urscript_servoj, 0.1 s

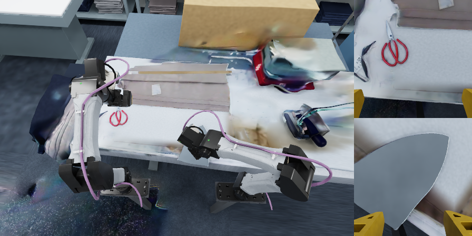R joints 62 73 48 -53 24 18, 171 -74 113, 45 -2 -89, 59 -75 31, 52. L joints 9 74 84 -73 4 8, 286 285 271, 46 0 -89, 0 -100 0, 92. Camera -164 12 926, 50 3 -87, 5 -100 0
servoj([1.0835, 1.2699, 0.8356, -0.9208, 0.4245, 0.3133]) # right
rq_move(113) # right
servoj([0.1603, 1.2935, 1.4648, -1.2671, 0.0695, 0.1417]) # left
rq_move(3) # left

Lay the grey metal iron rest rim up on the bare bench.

servoj([1.2671, 1.3559, 0.8061, -0.9452, 0.6364, 0.4060]) # right
rq_move(115) # right
rq_move(0) # left
